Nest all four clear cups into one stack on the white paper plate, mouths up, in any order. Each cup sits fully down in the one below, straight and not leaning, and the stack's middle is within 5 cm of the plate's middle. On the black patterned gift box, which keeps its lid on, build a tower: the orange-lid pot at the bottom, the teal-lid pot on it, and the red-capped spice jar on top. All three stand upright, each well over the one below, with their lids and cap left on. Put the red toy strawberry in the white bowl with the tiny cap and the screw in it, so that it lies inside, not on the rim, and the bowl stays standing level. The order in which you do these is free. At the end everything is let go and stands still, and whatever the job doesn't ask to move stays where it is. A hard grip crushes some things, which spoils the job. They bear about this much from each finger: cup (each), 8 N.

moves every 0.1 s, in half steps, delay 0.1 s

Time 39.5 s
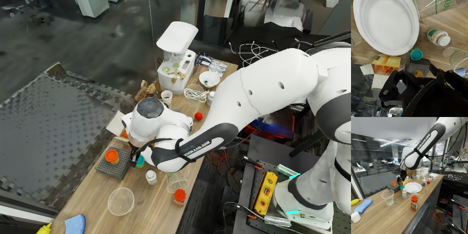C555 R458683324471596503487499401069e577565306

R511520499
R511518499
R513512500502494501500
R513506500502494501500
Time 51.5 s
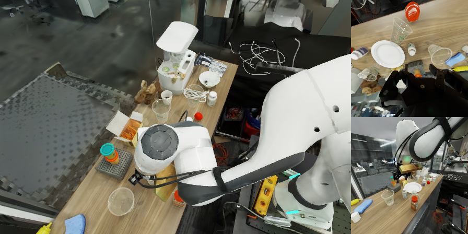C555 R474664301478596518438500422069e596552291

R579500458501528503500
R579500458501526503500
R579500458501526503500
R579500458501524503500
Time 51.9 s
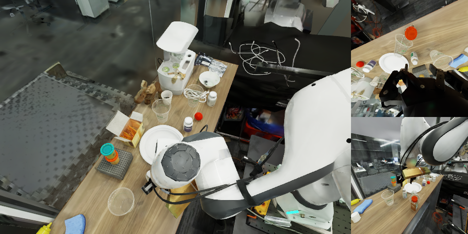C555 R486666295480596521428500431069e604550289

R574500459502522501500
R555496472502516501500
R545500477502516501500
R535502482503516499500
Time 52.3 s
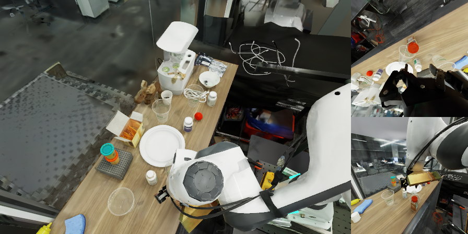C555 R497669289482596523421499439069e611548288

R531504483503516499500
R525504483503514499500
R516500489503512499500
R509498492503508499500
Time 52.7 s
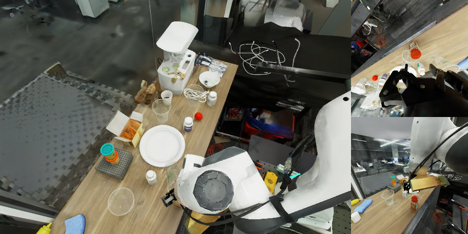C555 R502671287483596523417499445069e613548287

R504500495
R499502496
R497504495
R496506492
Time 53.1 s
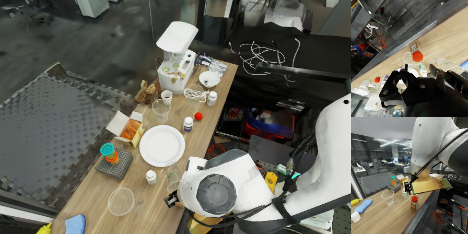C555 R505673286484596524415500447069e613548287

R492504493
R488500492
R484496493
R482494492
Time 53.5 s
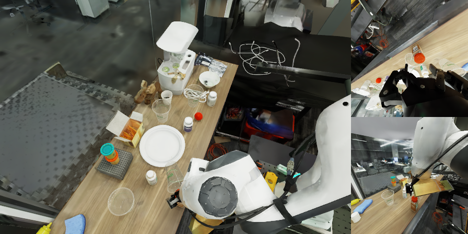C555 R506675287485596525415501448069e613548287

R482494492
R482494492
R483496494
R486498498
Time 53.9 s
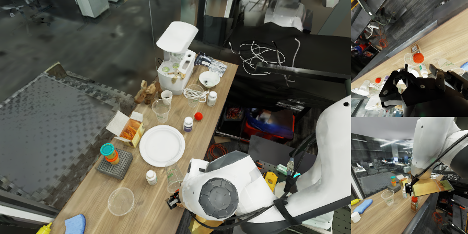C555 R506674286484596525415500447069e613548287

R492502499
R496504501
hold
hold
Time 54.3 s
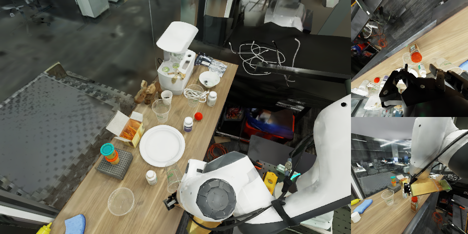C555 R504674285484596525415499447069e612548287

hold
R503498503
R503496503
R503496503
R503496503
R503498503
R503498503
R505514504
R506528502
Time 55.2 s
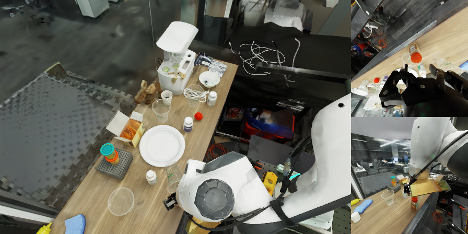C555 R504674285484596525415500447069e611548287

R506552502
R506574500
R503578497
R499578496
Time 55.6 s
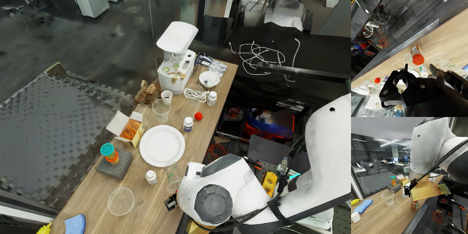C555 R505679286485595527415502448069e608549287

R495556496
R495536496495500503500
R495518496494500504500
R492508498494500504500
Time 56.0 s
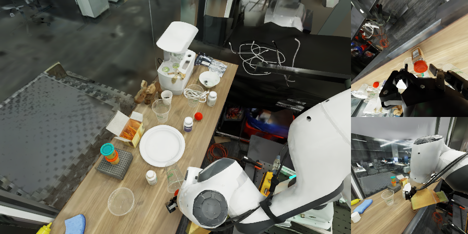C555 R505686286487595527415503448069e603550287

R490506497494498504500
R492506498494498504500
R494506498497498503460
R500508500497498501460
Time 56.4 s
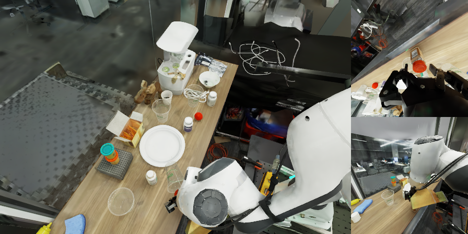C555 R504687286485595526415501448067e602550287

R503506499498500499460
R504504499498500499460
R503500499500500500460
R504502499500500500460
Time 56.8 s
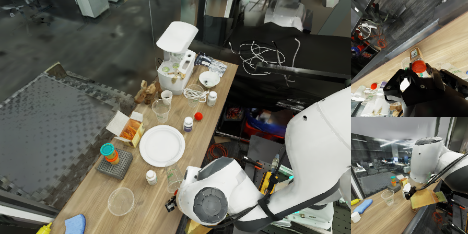C555 R504687286484595525415500448044e602550288

R504482499500500500460
R504464499500500500460
R504416499
R504370499
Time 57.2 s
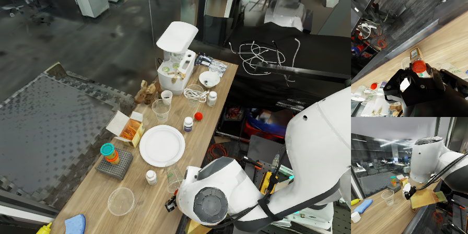C555 R504686286484596525415499448044e603550288

R508332501
R511356499
R515352494
R504364499502494494490
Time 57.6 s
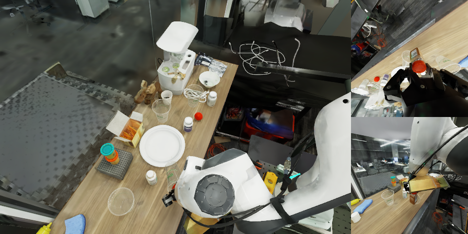C555 R502669287482595525415498448044e614548287

R487364506500490494490
R461386517500482494490
R443414526500476494490
R433444533500474494490
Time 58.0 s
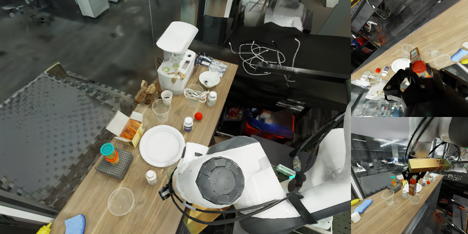C555 R499653289480595525418498443044e621547287

R426462535499472491490
R417472534499472491490
R411474534498470493490
R405474534497470495490
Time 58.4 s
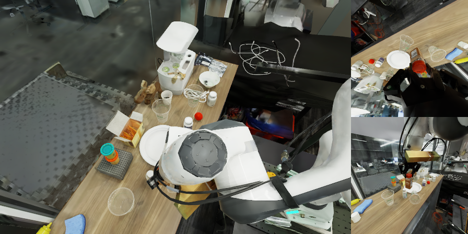C555 R491647295478595524425499434044e618547288

R403474532497470495490
R399472532497470497490
R398472530497470497490
R398470530497468497490
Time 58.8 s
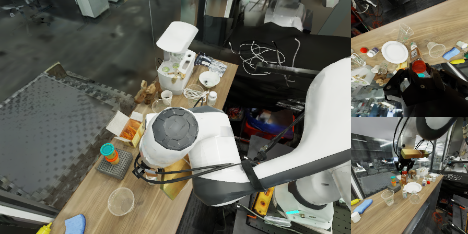C555 R478645303477595521436501423044e608549290

R398470530496468499490
R397470532496468499490
R397470532496468499490
R398474530497468497490
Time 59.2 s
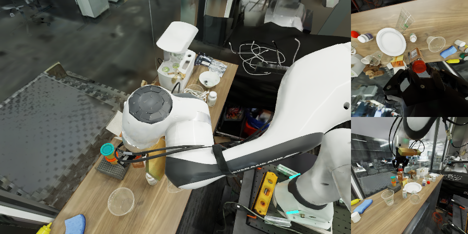C555 R465642310474595517447501415044e598552292

R398476530495468496490
R398482528496468494490
R403484525496470494490
R425488511496476494490
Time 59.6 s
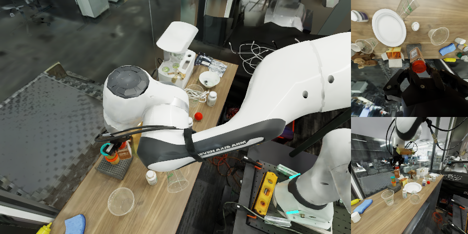C555 R452640317471595514460501408044e589556295

R433490505496478494490
R442492498496480494490
R449490496494480494490
R453488495493482496490
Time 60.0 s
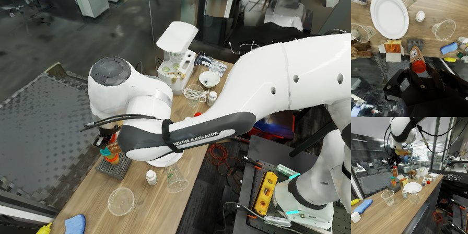C555 R443641322470595512469502405044e581561297

R465488491493486496490
R470488488493488496490
R474488483493490496490
R476486482493490496490
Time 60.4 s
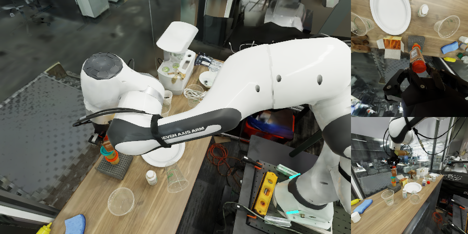C555 R439641324470595510473502404044e576564299

R476486484493490496490
R478488484494488494490
R478488484494488494490
R483488482493490496490
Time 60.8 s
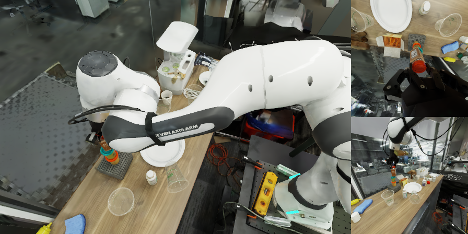C555 R436641326470595510476502403044e574566300

R486488479493492496490
R491486476493494496490
R496486473493494496490
R496484473493494496490
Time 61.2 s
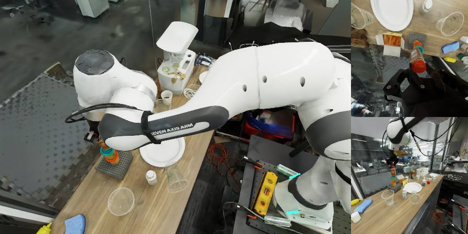C555 R434642326470595509477502403044e572568300

R498484474493494496490
R499486479495496496490
R498492487
R500498494
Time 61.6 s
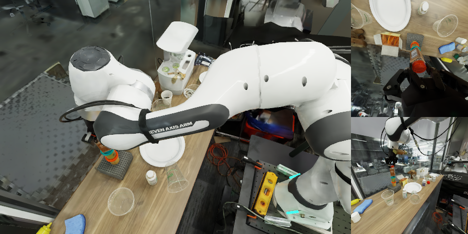C555 R434640324471595506479500402044e572568300

hold
R499504502
hold
hold
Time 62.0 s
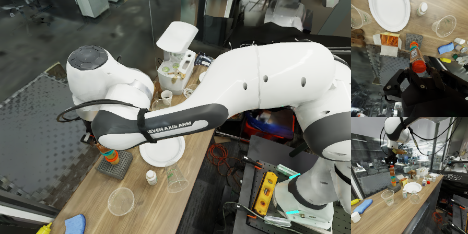C555 R434640323472596506480500402044e571568300

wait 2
R499508502
R497514503
R496518505
R494522504
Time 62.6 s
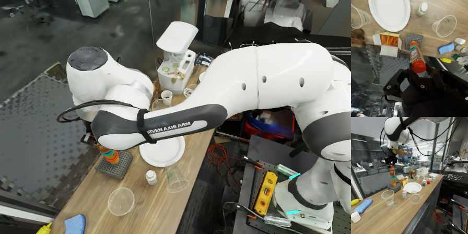C555 R434641323472596506480500402044e571569300

R494522504
R492518504
R492516504
R491516503
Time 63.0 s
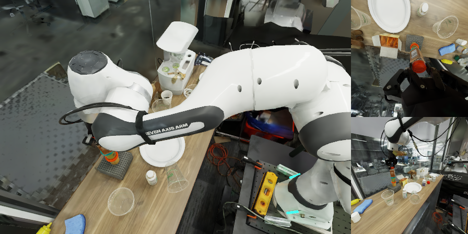C555 R434644323473596505480500402044e570570301

R491512503
R491508503502500507490
R492508504
R492508504
